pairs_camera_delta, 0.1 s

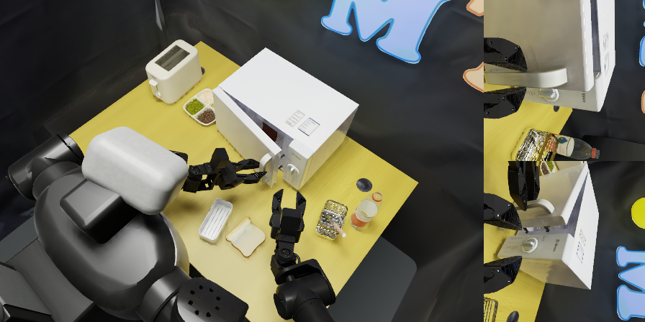R 146 98 1059, 18 -63 76, 98 16 -10, 39. L 69 29 1188, 88 -11 45, 35 81 -47, 24. Camera 1194, -1 -50 -86

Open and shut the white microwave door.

R: position x=+0 y=+0 z=+0 grip=+1 | L: position x=-14 y=+5 z=-3 rotation rx=+0.0 ry=+1.0 rz=+1.7 grip=-24
